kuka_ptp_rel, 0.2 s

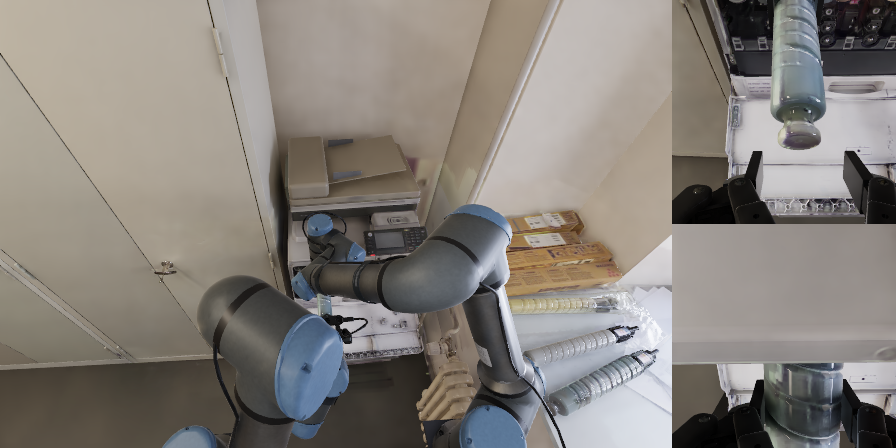R joints -46 -122 -100 -47 90 41, 532 33 14, 0 0 -100, 4 -100 0, 49. L joints -128 -118 -149 33 118 -32, 340 23 35, 70 3 -71, 4 -100 0, 57. Camera -106 16 983, 69 -3 -72, -5 -100 0

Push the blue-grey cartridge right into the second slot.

R: PTP_REL {A1 -0.01, A2 0.11, A3 -0.04, A4 -0.04, A5 -0.06, A6 0.00}
R: GRIP(9.0)
L: PTP_REL {A1 1.21, A2 -1.73, A3 0.95, A4 1.28, A5 -0.74, A6 1.08}
L: GRIP(57.5)
